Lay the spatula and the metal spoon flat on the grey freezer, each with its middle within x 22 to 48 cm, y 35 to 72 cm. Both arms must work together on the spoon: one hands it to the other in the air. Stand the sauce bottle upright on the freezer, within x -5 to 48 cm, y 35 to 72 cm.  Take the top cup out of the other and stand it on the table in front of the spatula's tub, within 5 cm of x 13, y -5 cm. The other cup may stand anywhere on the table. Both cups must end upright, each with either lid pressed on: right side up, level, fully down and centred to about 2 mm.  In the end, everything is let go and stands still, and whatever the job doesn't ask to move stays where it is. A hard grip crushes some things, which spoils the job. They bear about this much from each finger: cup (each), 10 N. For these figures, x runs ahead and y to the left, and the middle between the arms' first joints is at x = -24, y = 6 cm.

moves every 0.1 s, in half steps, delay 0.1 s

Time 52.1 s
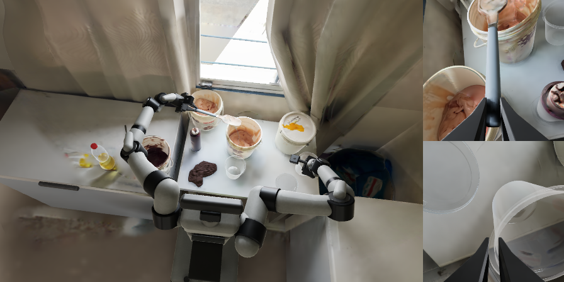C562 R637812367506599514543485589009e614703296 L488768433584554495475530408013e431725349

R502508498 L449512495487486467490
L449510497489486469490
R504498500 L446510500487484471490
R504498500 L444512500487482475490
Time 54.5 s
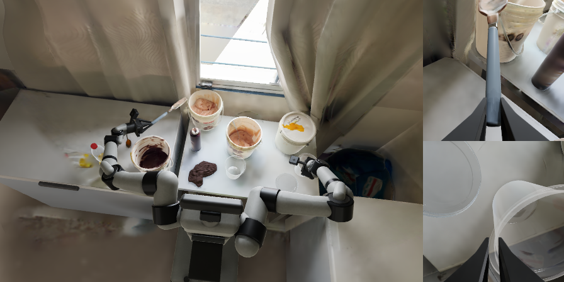C562 R637814367506599513543485589009e614706296 L425798430580537547556481419013e413738331

L467542489496488519490
L471544489498488520490
L469550491501486524490
L473542491500490520490
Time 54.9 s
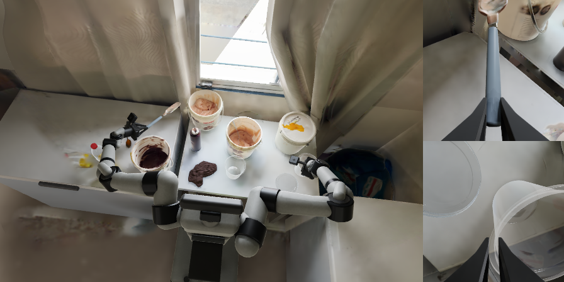C562 R637814367506599513543485589009e614706296 L417807428568550554567489426013e411737329

L471546489498490520490
L471552491498488522490
L477544492500490518490e497516490
L489540495499494510490e501526494
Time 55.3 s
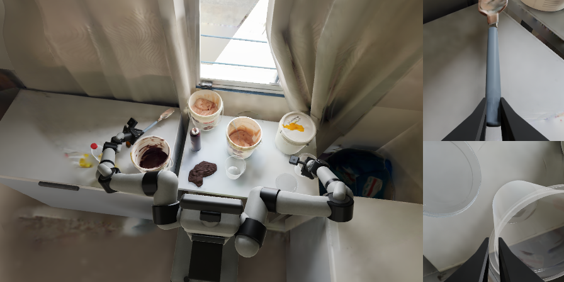C562 R637814367506599513543485589009e614706296 L411817425555561557573498432013e411738327

L498542496
L498536502500498502490
L509520505
L511514507
